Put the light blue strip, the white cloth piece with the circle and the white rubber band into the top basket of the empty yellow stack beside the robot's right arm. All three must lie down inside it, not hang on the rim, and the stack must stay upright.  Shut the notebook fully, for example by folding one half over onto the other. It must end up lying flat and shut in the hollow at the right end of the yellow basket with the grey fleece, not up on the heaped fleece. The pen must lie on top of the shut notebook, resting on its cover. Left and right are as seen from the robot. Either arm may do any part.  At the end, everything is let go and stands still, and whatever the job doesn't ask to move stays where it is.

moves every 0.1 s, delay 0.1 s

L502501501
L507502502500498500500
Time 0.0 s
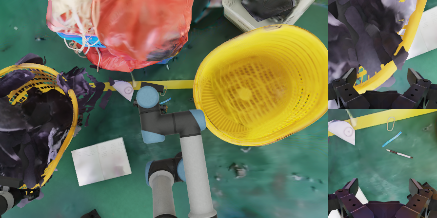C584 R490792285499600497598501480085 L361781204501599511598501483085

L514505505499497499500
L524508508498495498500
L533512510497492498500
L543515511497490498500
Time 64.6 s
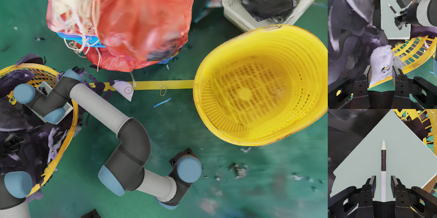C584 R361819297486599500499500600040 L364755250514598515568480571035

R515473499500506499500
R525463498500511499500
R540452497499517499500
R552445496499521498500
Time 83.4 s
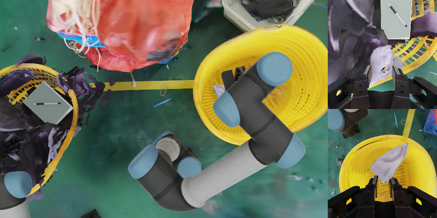C584 R567717289500600500480500598018 L364755250514598515568480571035

hold
hold
hold
hold
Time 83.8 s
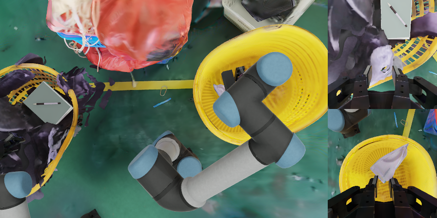C584 R567717289500600500480500598018 L364755250514598515568480571035

hold
hold
hold
hold
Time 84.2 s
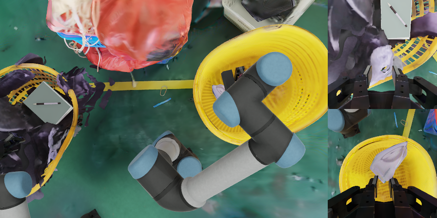C584 R567717289500600500480500598018 L364755250514598515568480571035

hold
hold
hold
hold
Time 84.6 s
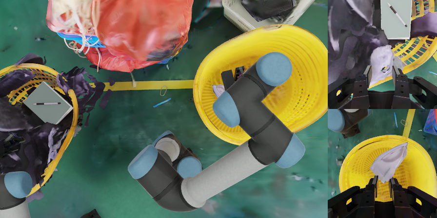C584 R567717289500600500480500598018 L364755250514598515568480571035

hold
hold
hold
hold
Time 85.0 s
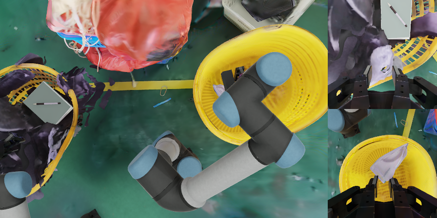C584 R567717289500600500480500598018 L364755250514598515568480571035

hold
hold
hold
hold
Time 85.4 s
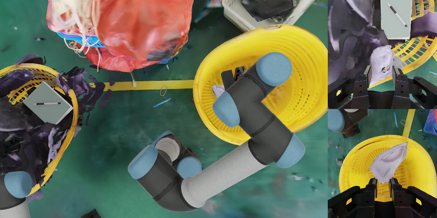C584 R567717289500600500480500598018 L364755250514598515568480571035

hold
hold
hold
hold
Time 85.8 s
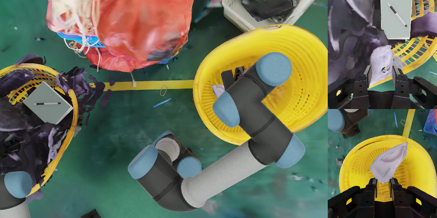C584 R567717289500600500480500598018 L364755250514598515568480571035

hold
hold
hold
hold
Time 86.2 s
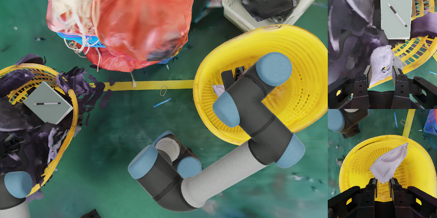C584 R567717289500600500480500598018 L364755250514598515568480571035

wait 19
R504502502
R513509510
R528520522
R545535536
R563553549
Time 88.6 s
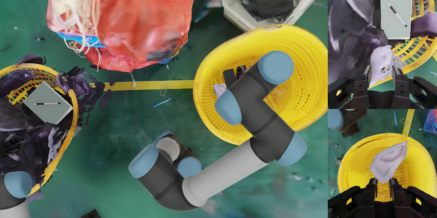C584 R571719292500600500480500598018 L364755250514598515568480571035

R578571559
R564561548
R572575552
R579591554
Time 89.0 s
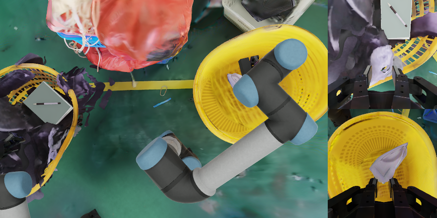C584 R588734304500600500480500598018 L364755250514598515568480571035

R564576543
R571595546
R574612545
R559593535
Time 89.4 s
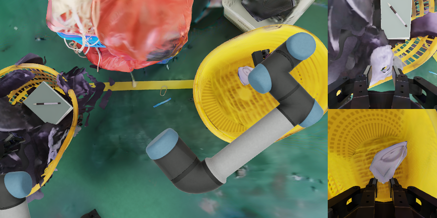C584 R605754315500600500480500598018 L364755250514598515568480571035

R563611534
R562625530
R548603522
R547617518
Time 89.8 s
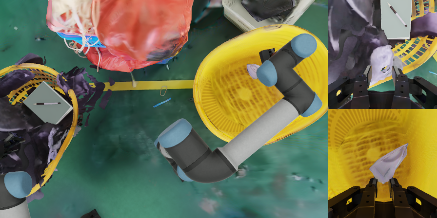C584 R621781324500600500480500598018 L364755250514598515568480571035

R543626513
R532602508
R530610504
R524613499
